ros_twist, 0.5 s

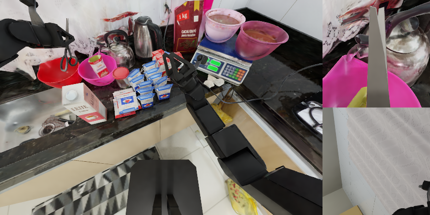R 532 -2 284, 28 62 73, 79 28 -54, 60. L 678 389 265, 84 -20 -51, -15 -98 15, 16. Base. Camera 218 25 503, 50 0 -87, -1 -100 0

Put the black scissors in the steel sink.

right_twist: {linear: {x: -0.001, y: 0.000, z: -0.001}, angular: {x: 0.00, y: 0.01, z: 0.00}}
right_gripper: {position: 0.060}
left_twist: {linear: {x: -0.065, y: 0.253, z: -0.108}, angular: {x: 0.30, y: 0.32, z: 0.90}}
left_gripper: {position: 0.000}
cmd_vel: {linear: {x: 0.000, y: 0.000}, angular: {z: 0.000}}
